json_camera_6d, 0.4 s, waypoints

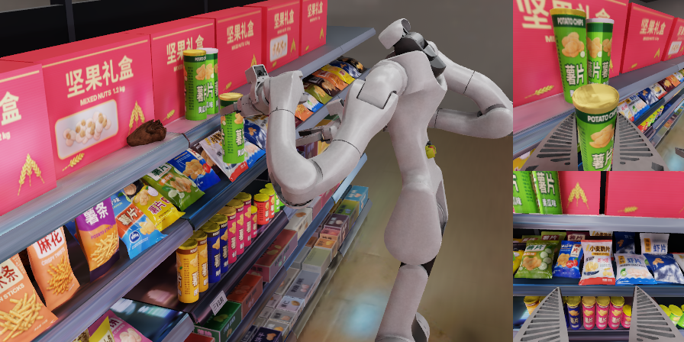R 135 -110 2112, -87 20 46, 37 -35 86, 119. L -69 -183 1860, -48 9 88, 85 -19 48, 67. Camera 785, 0 -94 -34
{"right": {"position": [0.135, -0.110, 2.112], "rotation": [-0.327, -0.917, -0.230, 0.373, -0.349, 0.860], "gripper": 0.119}, "left": {"position": [-0.069, -0.183, 1.860], "rotation": [-0.212, -0.977, -0.015, 0.854, -0.193, 0.483], "gripper": 0.067}}

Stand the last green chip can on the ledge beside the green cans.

{"right": {"position": [0.135, -0.110, 2.112], "rotation": [-0.327, -0.917, -0.230, 0.373, -0.349, 0.860], "gripper": 0.119}, "left": {"position": [-0.084, -0.303, 1.810], "rotation": [-0.167, -0.986, 0.001, 0.897, -0.152, 0.416], "gripper": 0.062}}
